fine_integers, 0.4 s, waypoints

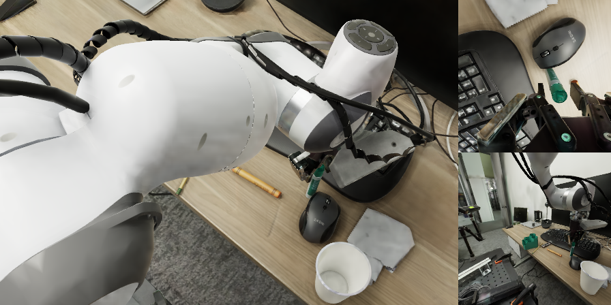R 681 -94 96, -2 3 -100, -97 26 3, 42. Camera 257 -294 873, 37 37 -85, 71 -70 0
68091,-9436,9555,19112,-24911,-573,4244

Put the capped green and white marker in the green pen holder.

68148,-9935,9628,19234,-24833,-43,7
